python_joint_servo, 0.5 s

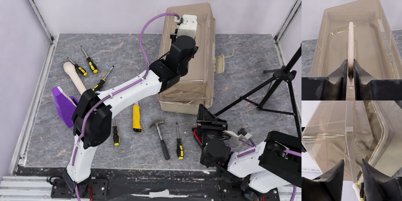R joints 64 82 7 78 75 75, 252 -142 161, 98 -18 0, -4 -20 -98, 31. L joints -48 118 104 5 -39 -6, 474 -70 283, 98 -16 -14, -16 -99 1, 8. Camera -169 17 962, 50 3 -87, 2 -100 -3
right.servo_j([1.110, 1.439, 0.120, 1.369, 1.301, 1.315])
right.gripper.move(0.031)
left.servo_j([-0.843, 2.062, 1.808, 0.083, -0.679, -0.113])
left.gripper.move(0.008)

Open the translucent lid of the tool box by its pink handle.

right.servo_j([1.045, 1.374, 0.161, 1.209, 1.183, 1.311])
right.gripper.move(0.032)
left.gripper.move(0.000)
